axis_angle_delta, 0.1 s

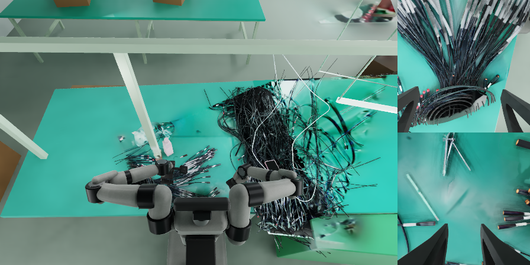R 269 -225 87, 3 4 -100, -51 86 2, 34. L 290 162 212, -4 -3 -100, -100 4 4, 89. Camera -189 27 1374, 56 -3 -83, -2 -100 2

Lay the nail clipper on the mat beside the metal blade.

right position: -3.5 -3.0 -0.8; rotation: -0.24 0.12 0.96 12.5; gripper: 3.6
